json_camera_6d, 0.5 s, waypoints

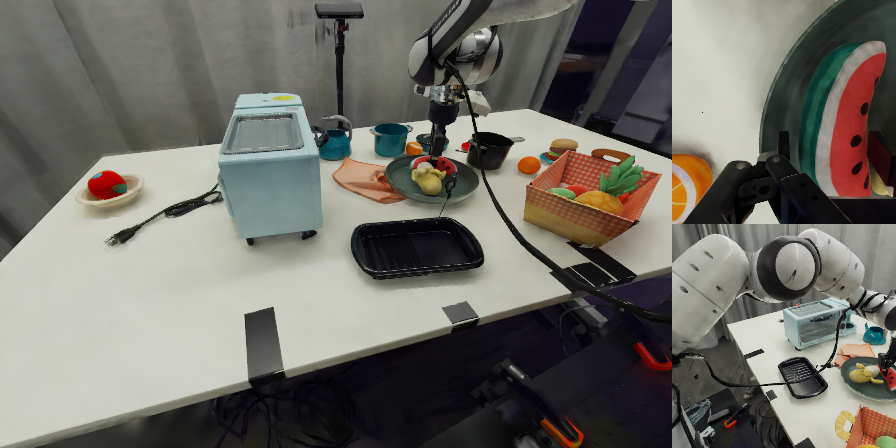R 287 -191 812, 2 78 62, -22 61 -76, 60. Camera 407, -2 -78 -62
{"arm": {"position": [0.287, -0.191, 0.812], "rotation": [0.974, 0.122, -0.189, -0.224, 0.608, -0.761], "gripper": 0.060}}

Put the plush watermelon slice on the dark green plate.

{"arm": {"position": [0.284, -0.234, 0.775], "rotation": [0.952, 0.172, -0.254, -0.306, 0.598, -0.741], "gripper": 0.088}}
